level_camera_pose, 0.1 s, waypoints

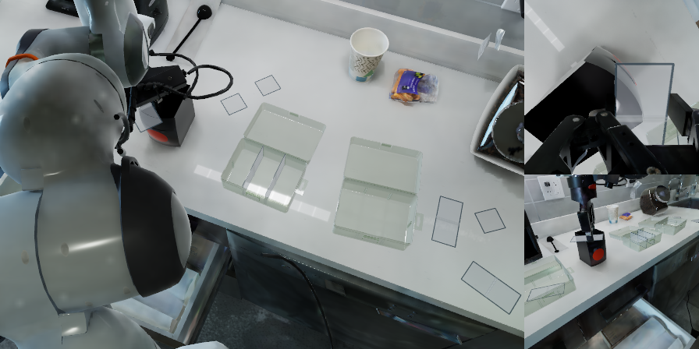R -249 832 568, -1 100 0, -86 -1 -51, 50. Camera 962, 0 89 45, 100 0 0
R438708392499600500414499449050

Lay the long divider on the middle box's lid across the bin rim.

R438707393500600500414500449009
